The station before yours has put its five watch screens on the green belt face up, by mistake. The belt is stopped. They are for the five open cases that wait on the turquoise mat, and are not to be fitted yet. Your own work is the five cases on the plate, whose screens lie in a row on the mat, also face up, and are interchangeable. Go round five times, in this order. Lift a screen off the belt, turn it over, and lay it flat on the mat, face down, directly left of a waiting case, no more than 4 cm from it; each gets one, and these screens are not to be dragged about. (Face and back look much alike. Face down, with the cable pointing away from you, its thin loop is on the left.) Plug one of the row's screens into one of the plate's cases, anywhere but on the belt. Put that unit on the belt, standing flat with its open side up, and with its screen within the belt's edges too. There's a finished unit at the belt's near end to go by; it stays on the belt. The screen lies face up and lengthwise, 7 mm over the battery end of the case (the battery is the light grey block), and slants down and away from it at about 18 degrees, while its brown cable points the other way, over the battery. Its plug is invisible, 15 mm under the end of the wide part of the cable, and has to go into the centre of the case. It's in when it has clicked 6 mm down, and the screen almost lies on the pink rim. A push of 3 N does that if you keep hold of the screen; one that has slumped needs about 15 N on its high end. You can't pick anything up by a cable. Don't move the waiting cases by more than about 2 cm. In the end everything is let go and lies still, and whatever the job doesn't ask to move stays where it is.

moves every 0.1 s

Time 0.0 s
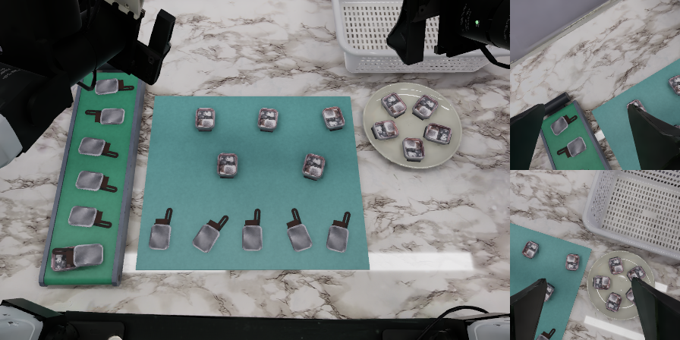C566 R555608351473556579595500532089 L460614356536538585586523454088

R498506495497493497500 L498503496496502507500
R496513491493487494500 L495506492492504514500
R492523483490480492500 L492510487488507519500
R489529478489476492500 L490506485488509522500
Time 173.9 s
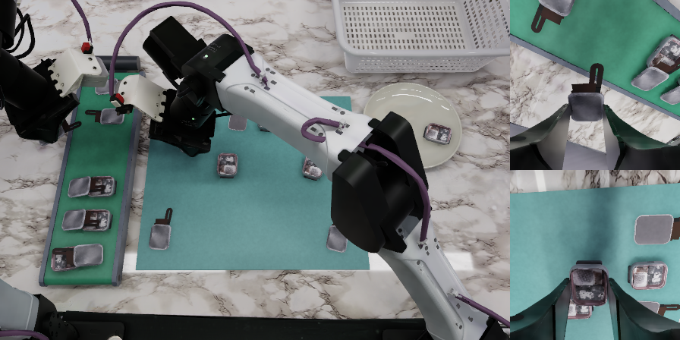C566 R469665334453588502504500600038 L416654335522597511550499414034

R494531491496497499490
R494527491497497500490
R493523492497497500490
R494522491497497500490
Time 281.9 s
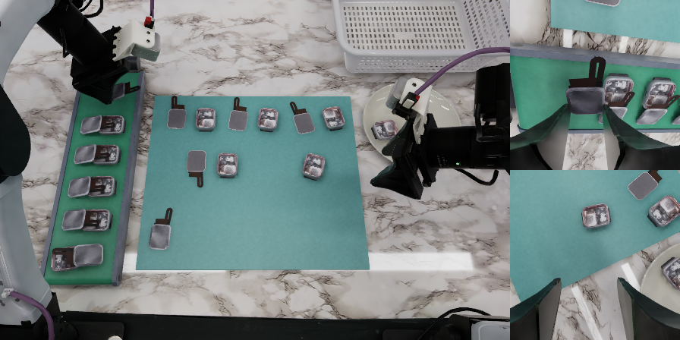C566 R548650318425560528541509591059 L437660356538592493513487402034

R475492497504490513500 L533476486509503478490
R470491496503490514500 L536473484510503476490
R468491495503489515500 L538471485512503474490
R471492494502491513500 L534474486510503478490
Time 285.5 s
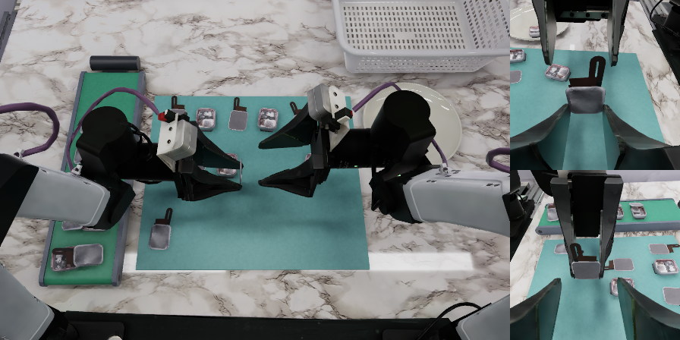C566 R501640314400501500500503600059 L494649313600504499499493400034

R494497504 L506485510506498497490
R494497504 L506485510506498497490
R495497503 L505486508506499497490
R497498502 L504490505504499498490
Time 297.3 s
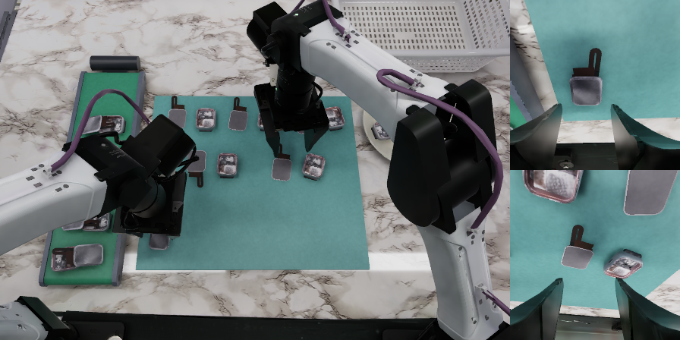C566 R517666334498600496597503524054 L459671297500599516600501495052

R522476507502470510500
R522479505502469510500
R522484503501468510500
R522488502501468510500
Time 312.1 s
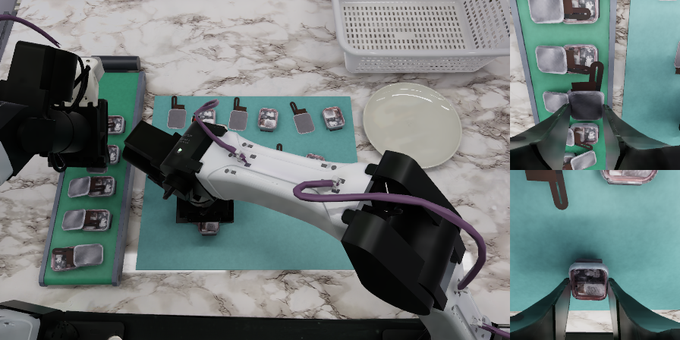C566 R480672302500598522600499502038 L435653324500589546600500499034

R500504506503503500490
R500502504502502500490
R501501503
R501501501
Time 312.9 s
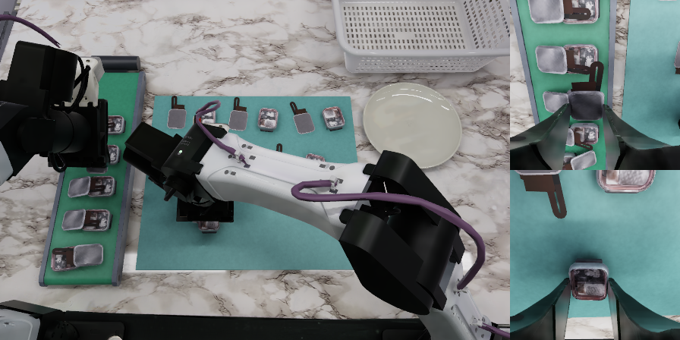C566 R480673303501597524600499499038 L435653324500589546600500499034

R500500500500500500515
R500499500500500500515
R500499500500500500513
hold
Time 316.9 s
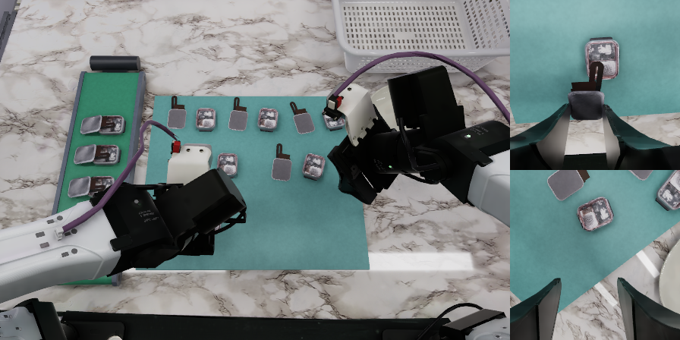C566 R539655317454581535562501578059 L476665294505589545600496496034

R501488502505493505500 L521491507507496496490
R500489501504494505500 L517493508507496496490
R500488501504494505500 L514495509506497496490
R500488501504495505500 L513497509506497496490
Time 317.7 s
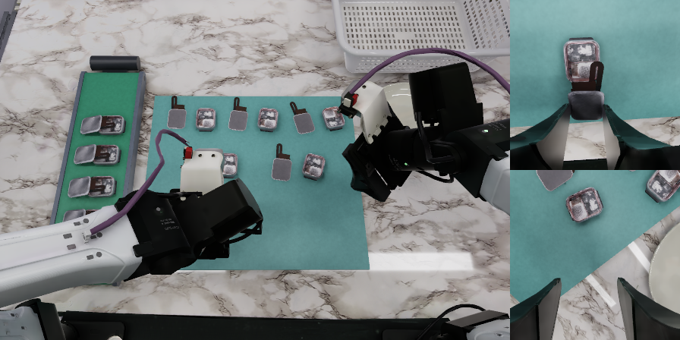C566 R543655318453581535562501579059 L481668294507588547600493498034

R492488500504494505500 L505496506505499499490
R492488500504495505500 L504495506505498499490
R492488501504495505500 L503496505504498499490
R492488501504495505500 L502496505504499500490
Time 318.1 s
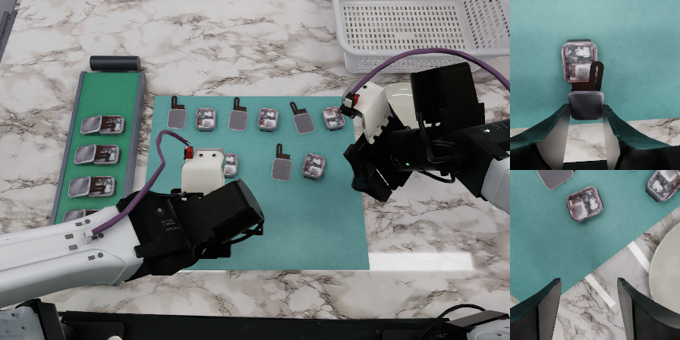C566 R543655318452581535561502579059 L481667294507587548600493499034

R493489501504496505500 L502496505504499500490
R494491502503497504500 L502497504
R496494502502498502500 L502497503
R498497503 L502498502
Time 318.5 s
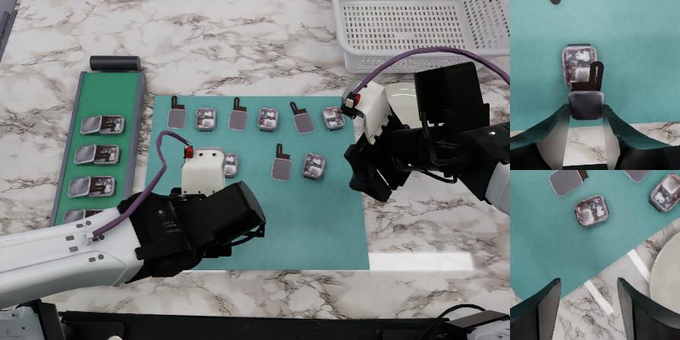C566 R542653317448578535558502582059 L481667295506586551600493499034

R500498503 L502498501
R500498504 L502498500
R500498503 L502498500
R500499503 L502498500
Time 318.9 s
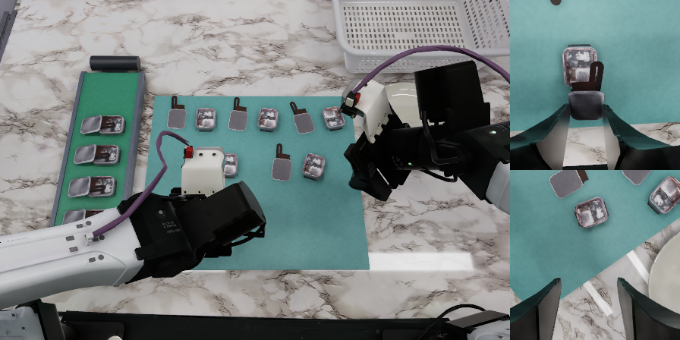C566 R541652318448578535557502582059 L481667295506586551600493499034

R501500502 L501499500
L501498500
L502498500
L501498500
L501499500
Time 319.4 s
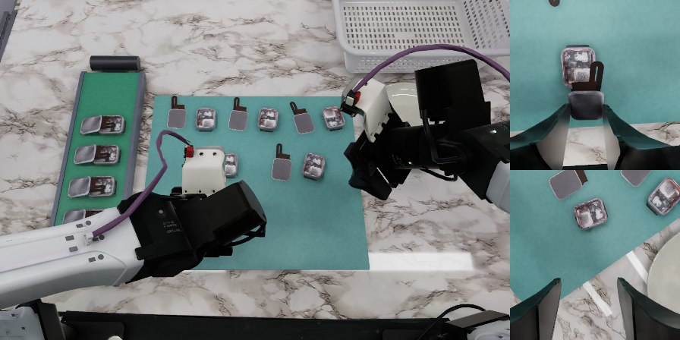C566 R541652318448578535557501582059 L482666295507586551600493499034

R501502500
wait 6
L500501499
L499502499499500501490
L499505499498500502490
L498507499498500503490
L498509498497500503490
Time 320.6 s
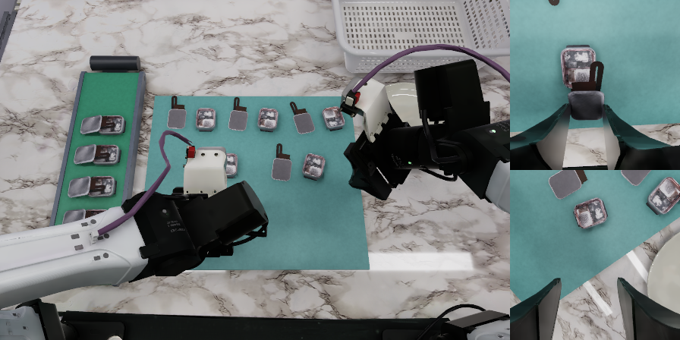C566 R541652318448578535558501582059 L482668295505586550600494499034

L497509498497500503490
L497508498497500503490
L497508498497500503490
L497509498497500503490
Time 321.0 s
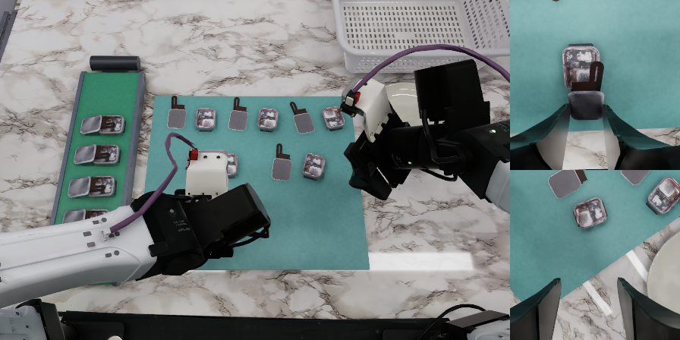C566 R541652318448578535558501582059 L481670295502587549600498499034

L497508498497500503490
L498505499
L499503499
L500502499
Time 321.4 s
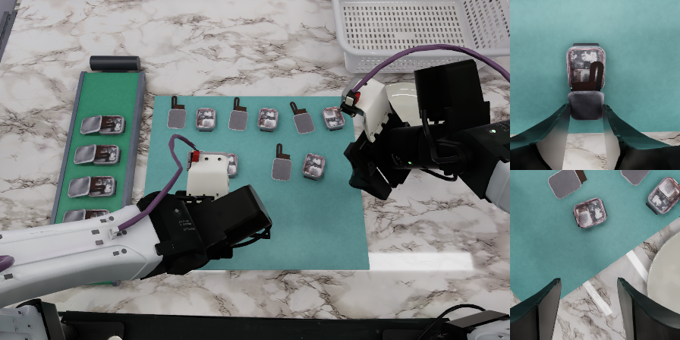C566 R541652318448578535558501582059 L480671295500588548600500499034

hold
hold
L500504499
L500506499
L500508499
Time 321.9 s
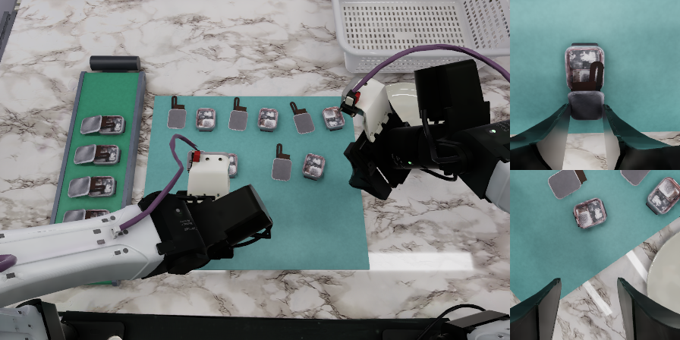C566 R541652318448578535558501582059 L481672295500588548600500499034

L500511498
L500510498
L500508498
L500507498
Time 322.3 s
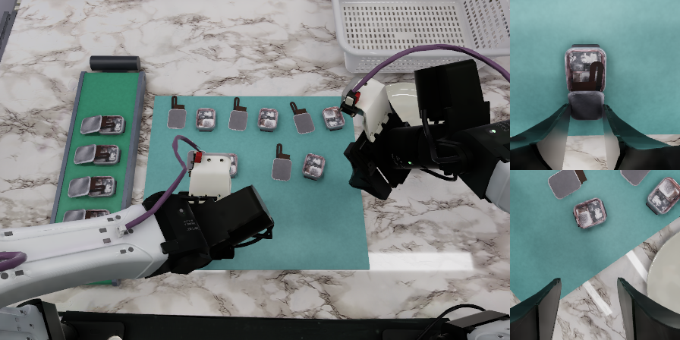C566 R541652318448578535558501582059 L481673295500588547600500499034

L499506498
L498506498
L496506498
L496506498
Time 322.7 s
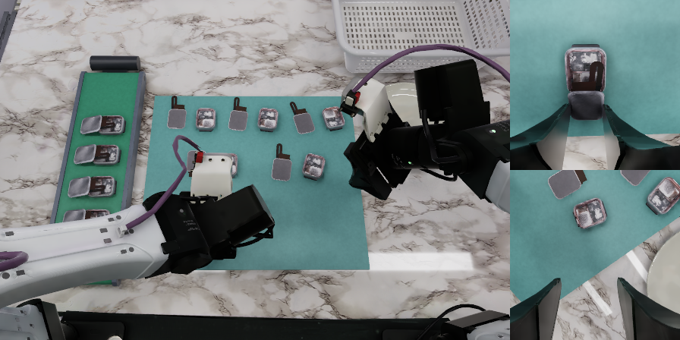C566 R541652318448578535558501582059 L482673295502588547600499499034

L495505498
L496504498
L496504498
L497498499501500500490
L498492500501500498490
L498492500
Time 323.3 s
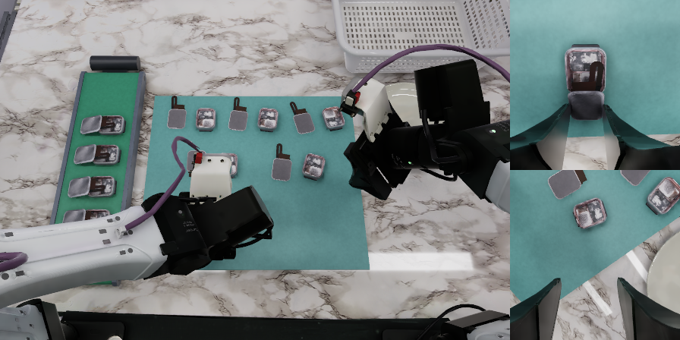C566 R541652318448578535558501582059 L482673295502588548600498499034

L498493500
L499493500
L499493501
L499493501
L499493501
L499494501
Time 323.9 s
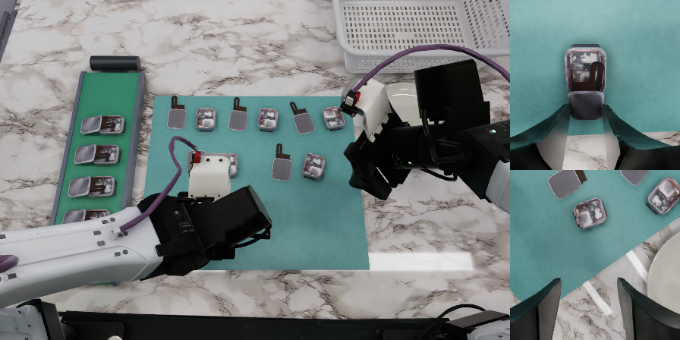C566 R541652318448578535558501582059 L482672295504588548600497499034

L498496500
L498499500
L498500500
hold
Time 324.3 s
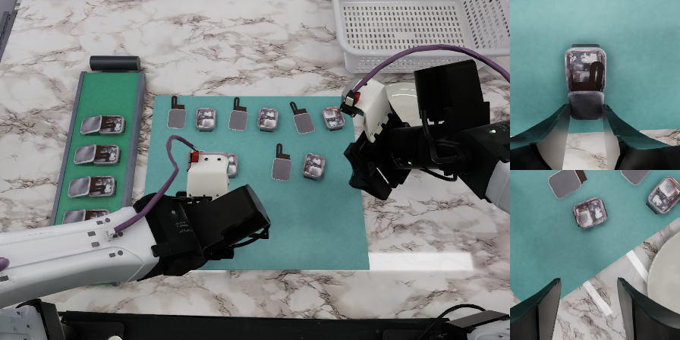C566 R541652318448578535558501582059 L481671295503588548600497499034

hold
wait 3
L500503500500500502490
L499507500499500503490
L499507500499500503522
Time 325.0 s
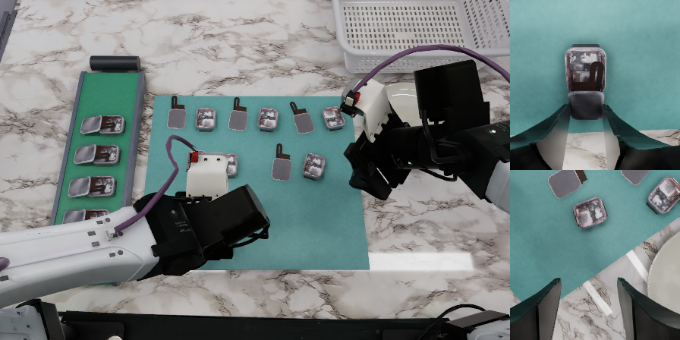C566 R542652318448578535558501582059 L481672294503588548600497499035

L499506500499500503522
L500504500500500502519
L500503500
L500503500
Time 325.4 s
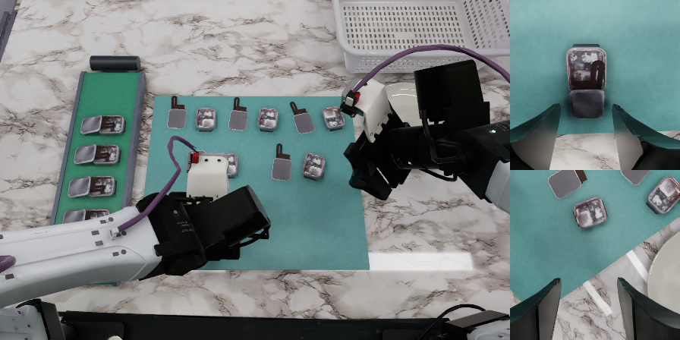C566 R542652318448578535558501582059 L481672294502588547600498499055

L500503500
L500503501
L501503509494500501500
L502503516490500501500
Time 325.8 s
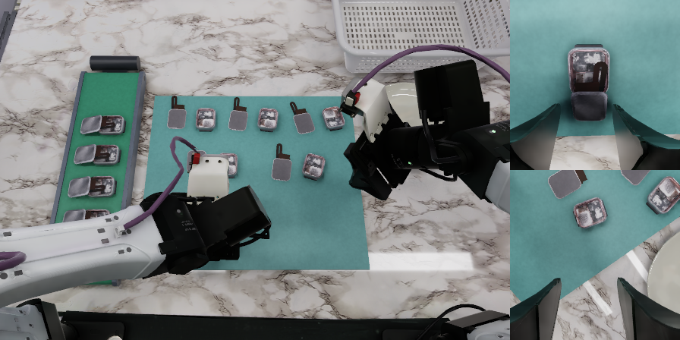C566 R542652318448578535558501582059 L480674295499589545600501500055

L503500517490500500500
L507498515489502498500
L507497510489504498500
L507497509489504498500
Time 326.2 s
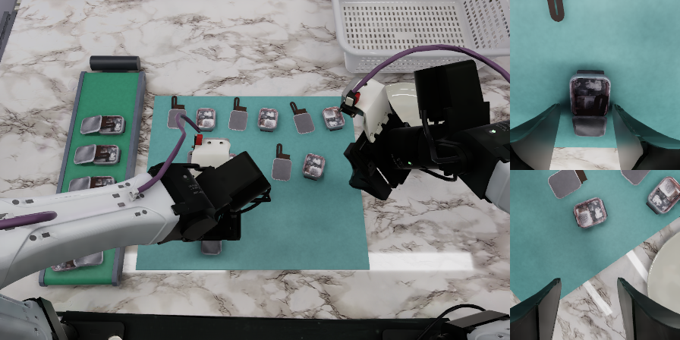C566 R542652318448578535558501582059 L480675301498593537600502501055

L506498509490502498500
L506497505492503498500
L506498504492502498500
L505499505493502498500
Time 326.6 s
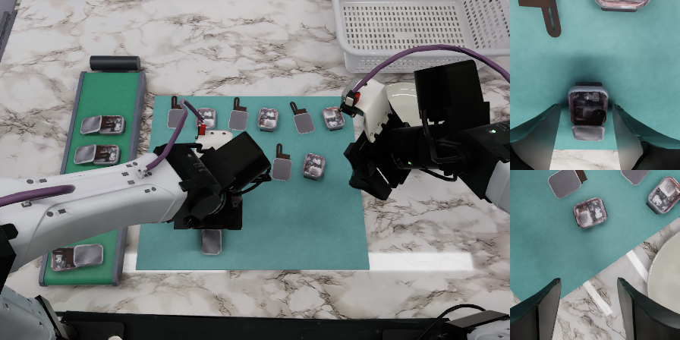C566 R542652318448578535558501582059 L481675303497595530600502501055

L505500507493501498500
L505499505494502498500
L505498503496502498500
L505498501497501498500
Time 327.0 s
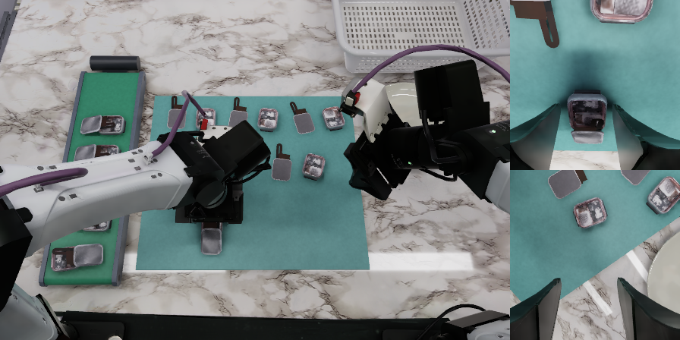C566 R542652318448578535558501582059 L481676305497597526600503500055

L504497500498501498500
L504497501498501498500
L504498500498501498500
L504498501
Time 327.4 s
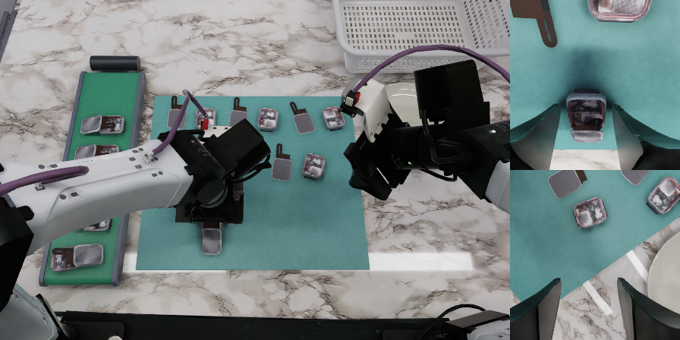C566 R542652318448578535558501582059 L481676305498597524600502499055

L503498501
L502498501
hold
hold
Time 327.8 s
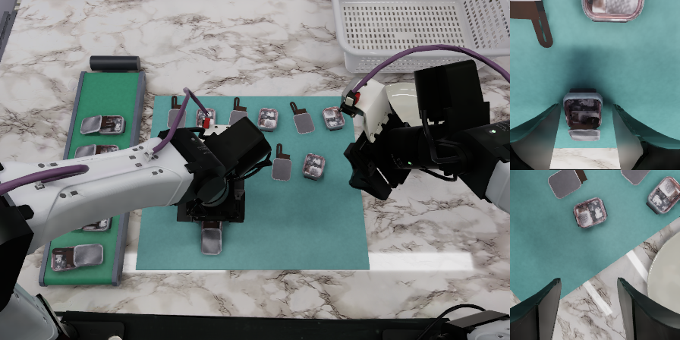C566 R542652318448578535558501582059 L482675305499597524600501499055

hold
hold
L500500501501500500473
L500499501501500500473
L500499501501500500480
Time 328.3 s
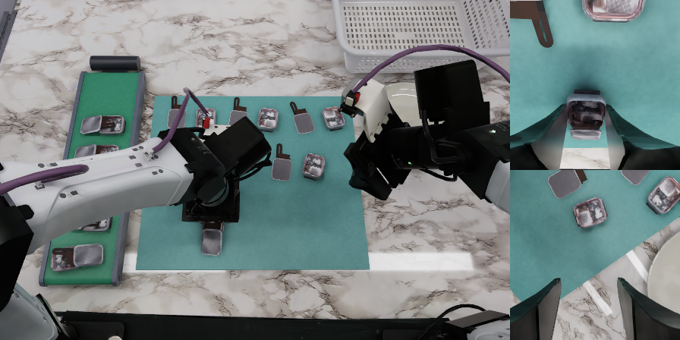C566 R542652318448578535558501582059 L482675305499597524600501499038

L500499501501500500490
L500500501501500500490
L500500501501500500490
L500490501
L500481501
L500470501499508500490
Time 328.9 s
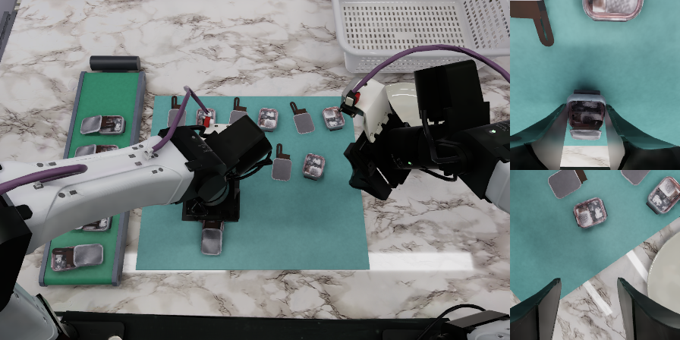C566 R542652318448578535558501582059 L482674305499597523600502498038

L500462500498516501490
L496454502497523501490
L491451503496527502490
L480459511495528502490
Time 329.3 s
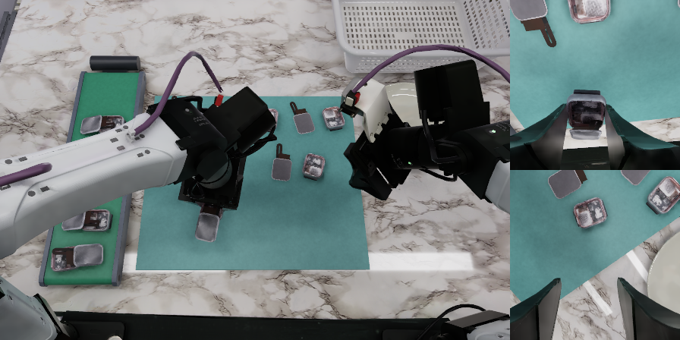C566 R542652318448578535558501582059 L483662308503597523598502480038

L471468517494529503490
L474481512495523503490
L474489515495525502490
L476495517495527501490
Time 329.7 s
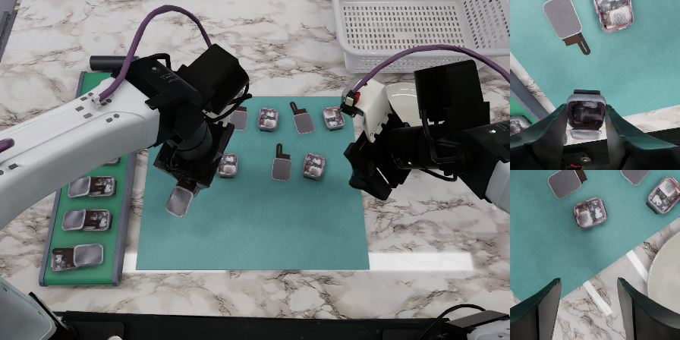C566 R542652318448578535558501582059 L474656315504598519592504461038

L482496515496523500490
L479499522496523500490
L478502523496526500490
L484502518496523500490
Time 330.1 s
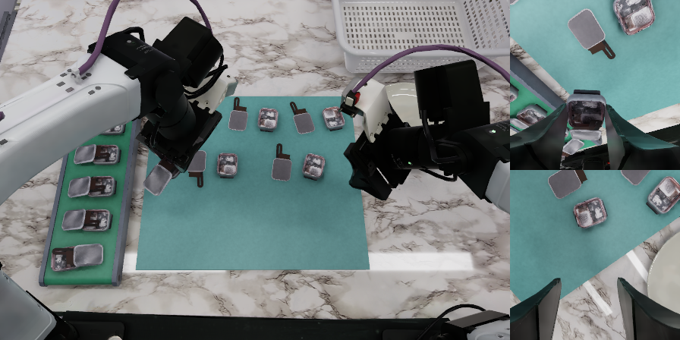C566 R542652318448578535558501582059 L467655323506598517583504444038

L480502522496524499490
L480501523496526499490
L485501519496523498490
L481501522497524498490
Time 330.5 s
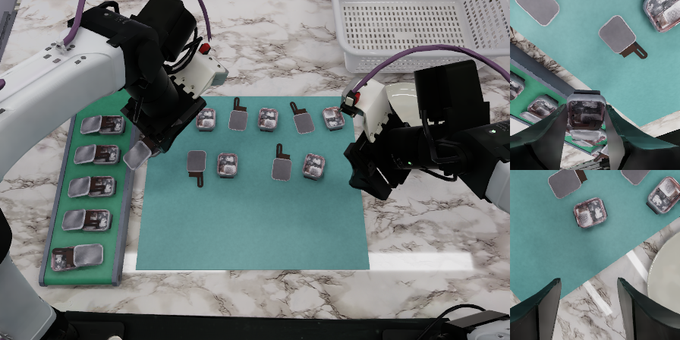C566 R542652318448578535558501582059 L460655332508599514571504429038

L480502522496526498490
L486501518496522497490
L482502521497523497490
L481502521496526497490
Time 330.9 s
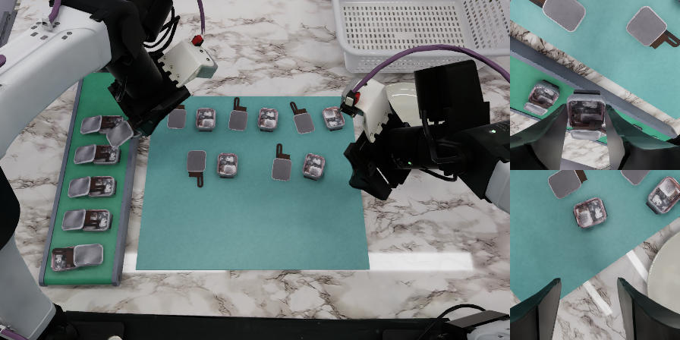C566 R542652318448578535558501582059 L453655340510599511556503417038

L486501517496523496490
L483502521497524496490
L481503520496525496490
L487502515496522496490
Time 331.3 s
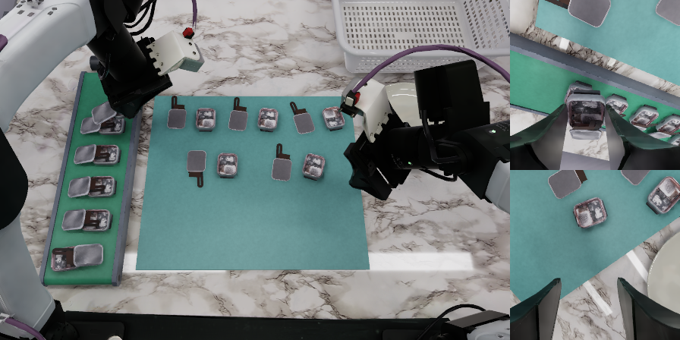C566 R542652318448578535558501582059 L446654349513599508538503408038

L484504519497523495490
L482505519496525495490
L488504515497522495490
L486512516497523495490
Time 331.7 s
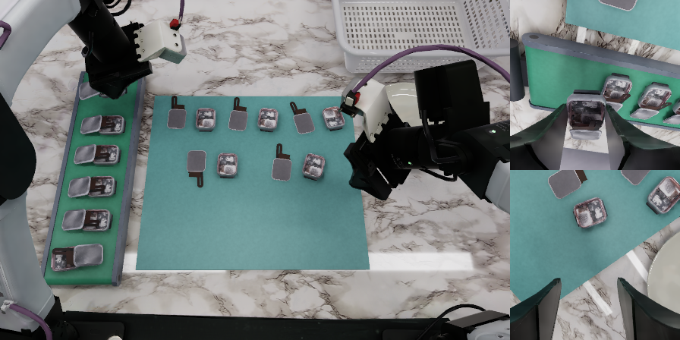C566 R542652318448578535558501582059 L439655358515599506521503402038

L489517511496523494490
L493518511496522494490
L497521507497515494490
L501521500497510495490
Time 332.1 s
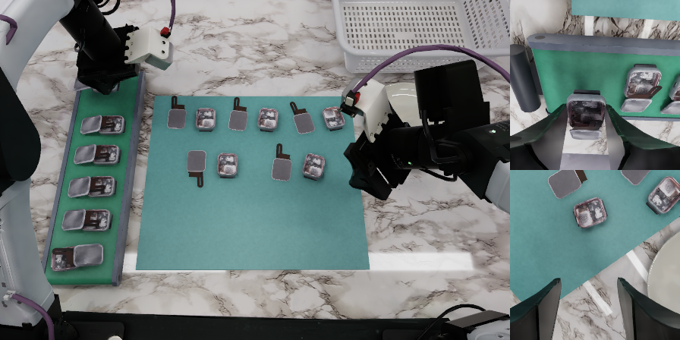C566 R542652318448578535558501582059 L434660362517599502504501400038

L506519497498506495490
L508521495497504495490
L507520494496502495490
L507519494496501495490
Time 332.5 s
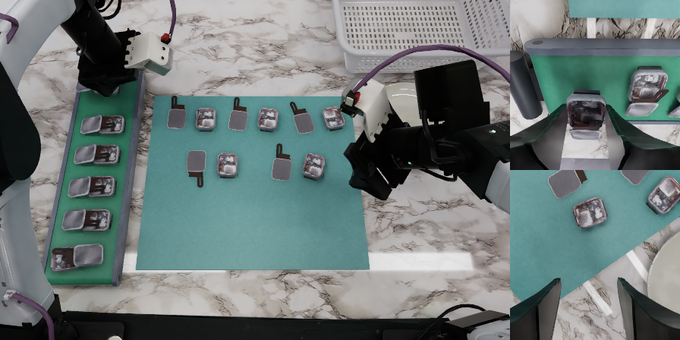C566 R542652318448578535558501582059 L434662363517598502500502400038

L507519494496501495490
L507521493496501496490
L506523492496500496490
L506522492496500496490
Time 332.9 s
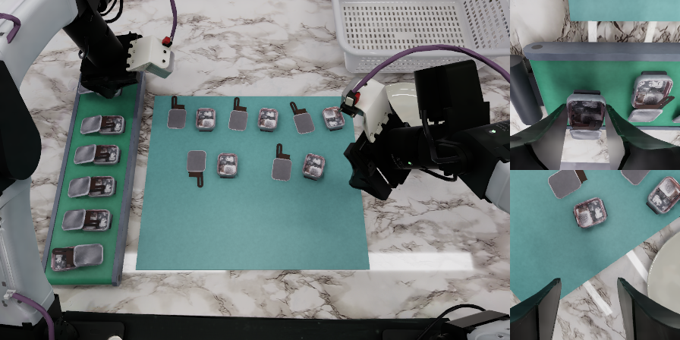C566 R542652318448578535558501582059 L434665363518598502500502400038

L506518492496500496490
L506514493496500496490
L506512493496500496490
L506512491495500496490
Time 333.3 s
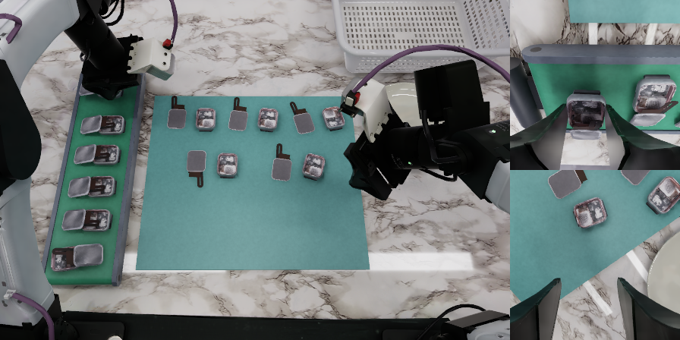C566 R542652318448578535558501582059 L434666363518598503500503400038

L506512491495500496490
L506512491495500496490
L506511492496500496490
L504508494497500497490
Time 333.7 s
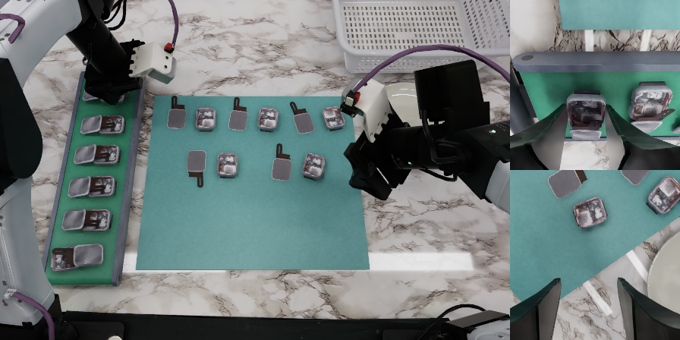C566 R542652318448578535558501582059 L435668362520598499500499400038

L503503497
hold
hold
hold
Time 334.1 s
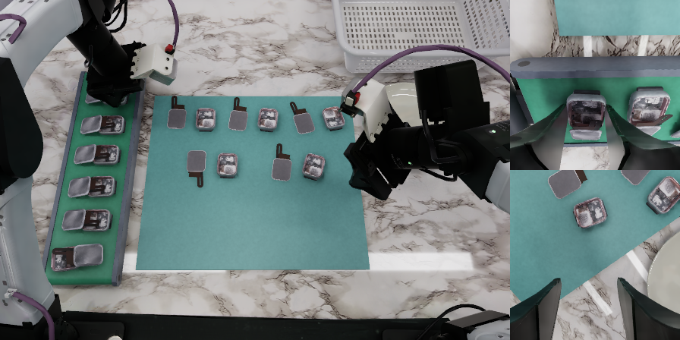C566 R542652318448578535558501582059 L436669361522598499500499400038

hold
hold
L499499500500500501514
L499499500500500501511
L499499500500500501509
